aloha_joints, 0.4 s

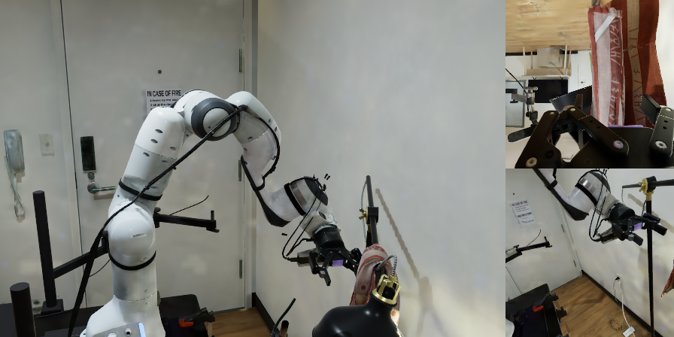R joints 0 22 8 -121 -69 98 143, 520 -165 230, -8 -92 -38, 100 -8 0, 81. Camera -24 -1216 850, 26 93 -26, 96 -27 0
[-0.001, 0.388, 0.136, -2.105, -1.205, 1.710, 2.489, 0.92]

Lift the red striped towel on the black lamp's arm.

[0.014, 0.438, 0.128, -2.081, -1.240, 1.690, 2.509, 0.92]
